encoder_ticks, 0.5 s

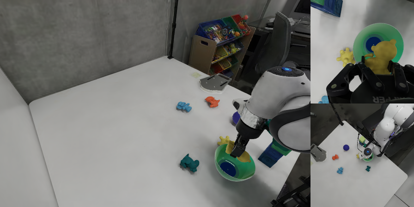R joints 10 21 2 -147 -1 167 -13, 421 98 122, -2 1 -100, -46 89 1, 55. Camera 283 534 641, 66 -36 -66, -46 -89 2
2167,2286,2070,370,2037,3949,1898,55

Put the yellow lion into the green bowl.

2200,2285,2058,328,2032,4002,1922,15
